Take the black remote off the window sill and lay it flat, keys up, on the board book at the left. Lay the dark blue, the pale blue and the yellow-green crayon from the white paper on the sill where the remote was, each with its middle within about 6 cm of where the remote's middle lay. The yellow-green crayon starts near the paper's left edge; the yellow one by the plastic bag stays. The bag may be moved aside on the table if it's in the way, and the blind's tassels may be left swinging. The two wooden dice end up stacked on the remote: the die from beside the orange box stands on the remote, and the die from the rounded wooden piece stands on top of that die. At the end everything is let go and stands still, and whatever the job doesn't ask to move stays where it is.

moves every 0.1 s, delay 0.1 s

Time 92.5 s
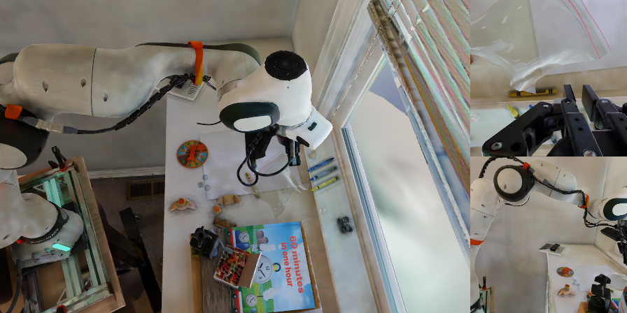C563 R541686345520598500501500600017e409610329

R452500485501529500509
R453500485501529500500
R455500484501529500507
R456499483501529499500
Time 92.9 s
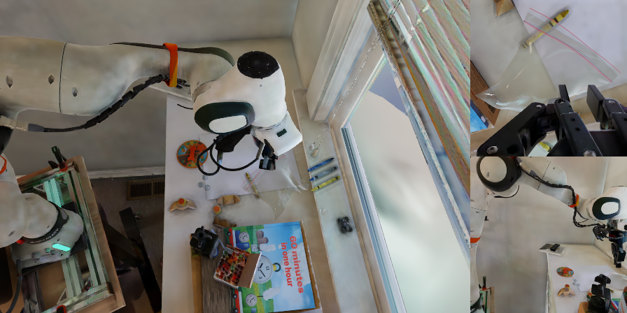C563 R527688341518598495528500596027e398603327

R458500482501529499508
R459500482501529499500
R461501481501529498507
R464502480500529498500
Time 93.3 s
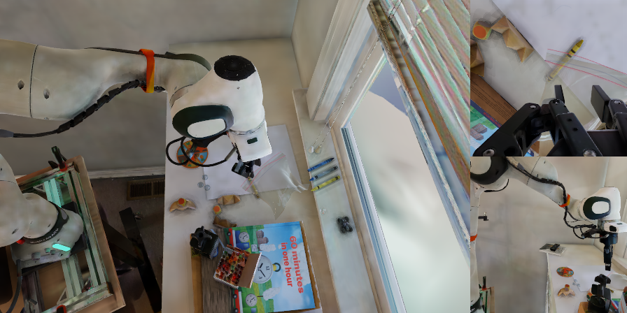C563 R515690336515598490553501585036e389598322

R466504478500530498505
R468505477501530498500
R470507475501530498500
R472507474501530499500
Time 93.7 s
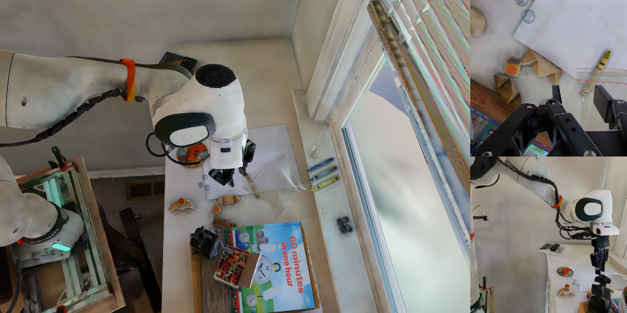C563 R504693331511598486574501568041e383596318

R475508474500528499500
R480506475500525498500
R485505476500522498500
R492500482500516498500
